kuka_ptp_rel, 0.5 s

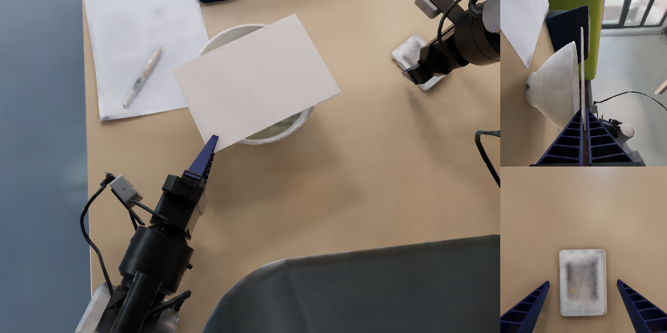R joints -54 -35 20 -32 -60 59 -134, 530 -332 26, 34 21 -92, 53 -85 1, 93. L joints 7 15 -25 -87 -7 -25 -12, 388 54 118, 89 -46 0, 0 0 100, 7. Camera 135 28 885, 26 -3 -96, -12 -99 0

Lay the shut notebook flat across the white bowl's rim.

R: PTP_REL {A1 -1.04, A2 1.17, A3 -0.32, A4 4.19, A5 -0.56, A6 -1.78, A7 -2.65}
R: GRIP(93.4)
L: PTP_REL {A1 -1.16, A2 0.32, A3 -0.88, A4 2.57, A5 3.36, A6 -1.58, A7 2.63}
L: GRIP(0.0)
